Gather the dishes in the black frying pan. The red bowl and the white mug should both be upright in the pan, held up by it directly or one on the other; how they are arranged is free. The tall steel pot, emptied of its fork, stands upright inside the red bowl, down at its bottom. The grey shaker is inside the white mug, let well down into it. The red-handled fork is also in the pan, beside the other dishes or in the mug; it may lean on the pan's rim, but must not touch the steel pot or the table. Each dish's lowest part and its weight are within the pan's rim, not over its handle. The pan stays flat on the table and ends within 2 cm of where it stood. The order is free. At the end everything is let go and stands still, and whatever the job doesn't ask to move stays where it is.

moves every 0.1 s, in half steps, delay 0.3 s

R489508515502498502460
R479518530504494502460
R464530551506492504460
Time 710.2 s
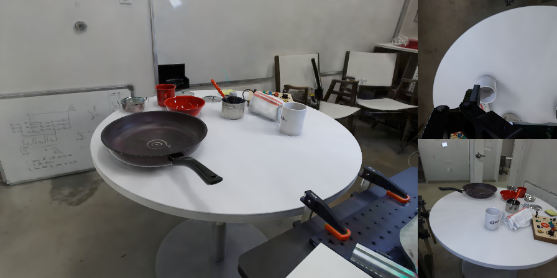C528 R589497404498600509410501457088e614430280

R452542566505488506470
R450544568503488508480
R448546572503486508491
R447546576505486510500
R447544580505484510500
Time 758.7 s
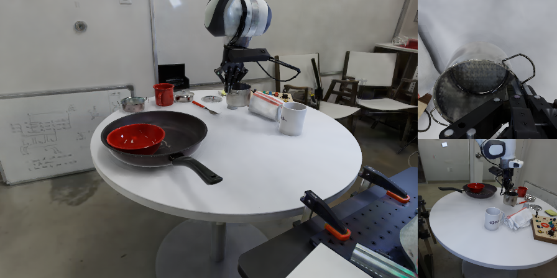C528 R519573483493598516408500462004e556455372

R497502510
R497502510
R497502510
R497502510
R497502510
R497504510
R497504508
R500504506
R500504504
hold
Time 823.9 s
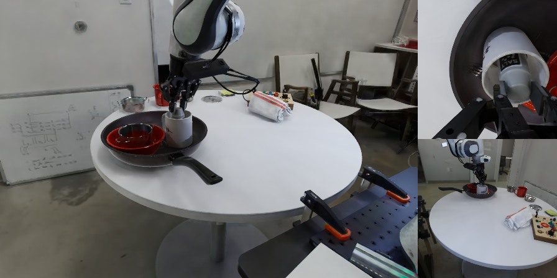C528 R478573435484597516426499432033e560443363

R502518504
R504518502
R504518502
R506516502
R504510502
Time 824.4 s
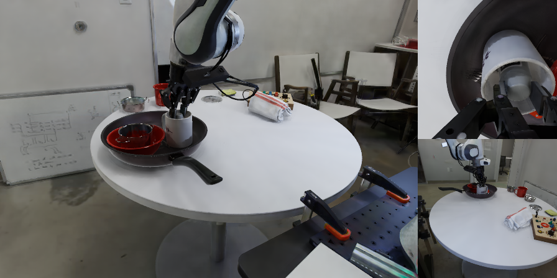C528 R478577435484597516426499432033e558445365

R504506502
R504502502
R504500504
R504500504
R504500504
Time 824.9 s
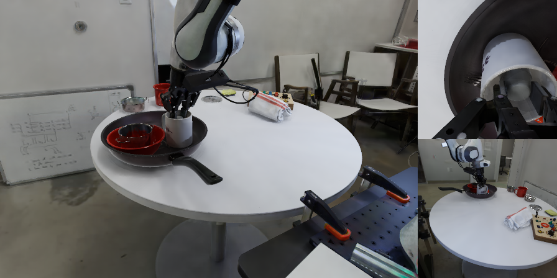C528 R478580435484597516426499432033e558447366

R504500502
hold
hold
hold
hold
R502498498500500500514
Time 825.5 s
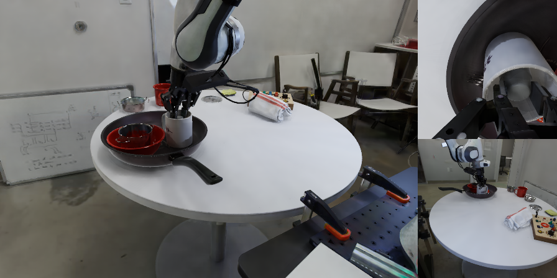C528 R478580435485597517426500433033e557447366

hold
hold
R502498498500500500496
R504480494500500500491
R509462491500500500491
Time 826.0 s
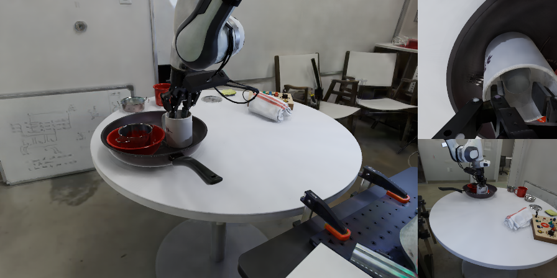C528 R478580435485597517426500433038e557447366

R515438485
R522420478
R529402466
R536392457
R542380451494500498540
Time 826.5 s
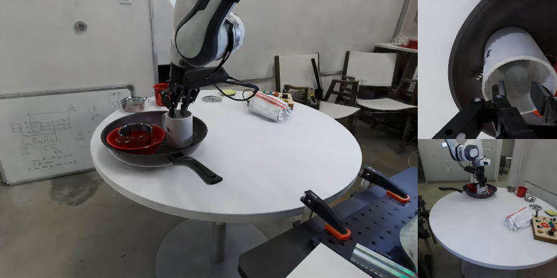C528 R478576436484597518426500433035e558445364

R547372448494500498540
R546386452494498498540
R544402454494496498540
R535438461492496497531
R529470468492496497521
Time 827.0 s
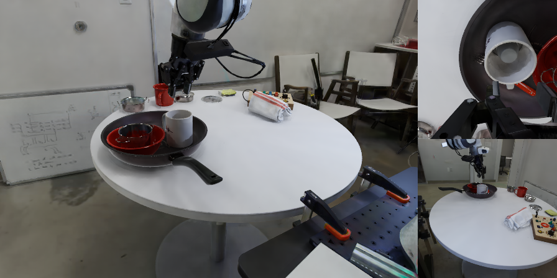C528 R480557433484597520425501434052e565435355

R522490476492496497511
R518500479492496497500
R516500481492496499500
R513498483494496500500
R511496487496496500500
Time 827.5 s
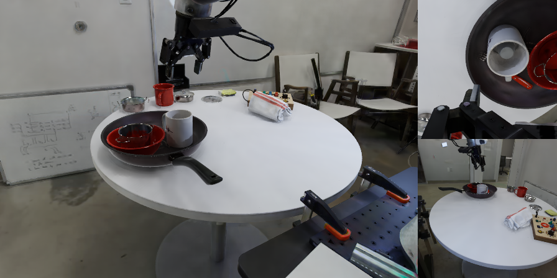C528 R483547430485597520425502434088e570429348

R509494491
R504494494
R500496496
hold
hold
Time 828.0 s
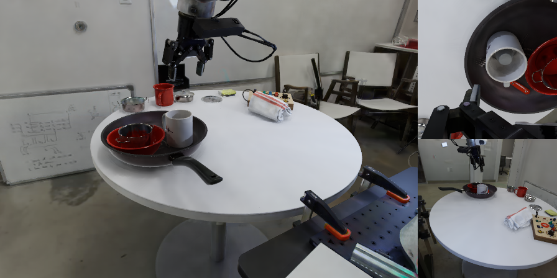C528 R485548428485597517426500433088e571429348

hold
hold
hold
hold
hold
